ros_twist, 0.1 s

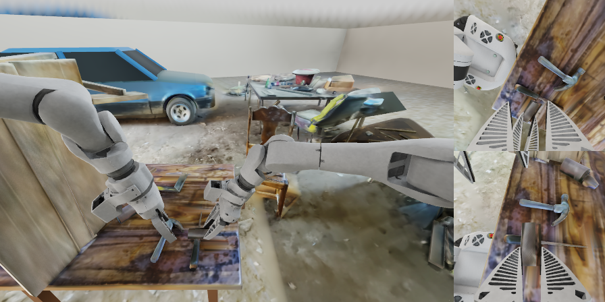R 466 90 101, -4 50 -87, 99 11 2, 36. L 405 199 195, 13 -23 -97, 86 50 0, 69. Base. Camera 48 25 667, 87 0 -50, 0 -100 0

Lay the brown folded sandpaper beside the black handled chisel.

right_twist: {linear: {x: 0.036, y: -0.032, z: 0.006}, angular: {x: 0.05, y: -0.04, z: -0.73}}
right_gripper: {position: 0.000}
left_twist: {linear: {x: 0.000, y: 0.000, z: 0.000}, angular: {x: 0.00, y: 0.00, z: 0.00}}
left_gripper: {position: 0.071}
cmd_vel: {linear: {x: 0.000, y: 0.000}, angular: {z: 0.00}}
